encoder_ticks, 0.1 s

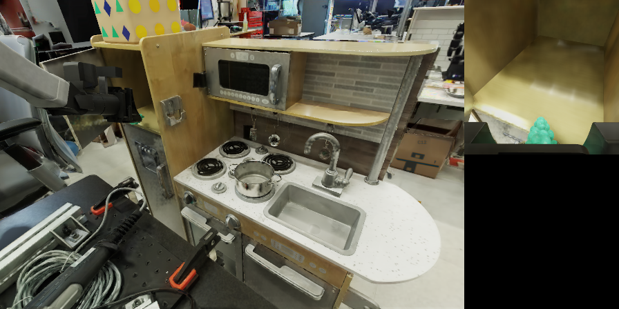R joints 39 134 89 22 13 5, 507 365 290, 84 39 -38, 42 -91 1, 35. Camera 194 -328 580, 63 55 -54, 64 -77 -4
2492,3571,3064,2294,2201,2102,35

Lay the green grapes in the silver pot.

2501,3453,2915,2342,2214,2108,30
